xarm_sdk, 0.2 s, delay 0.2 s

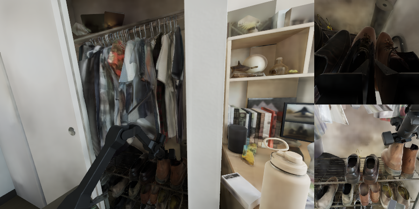R 570 30 -54, 68 13 -72, 34 -93 16, 5. Camera -18 -379 467, 78 60 -18, 59 -80 -7
arm.set_servo_cartesian([569.9, 29.7, -54.0, 167.5, -42.5, 28.6])
arm.set_gripper_position(51)

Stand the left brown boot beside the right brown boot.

arm.set_servo_cartesian([569.9, 32.5, -84.3, 166.1, -42.8, 29.5])
arm.set_gripper_position(0)
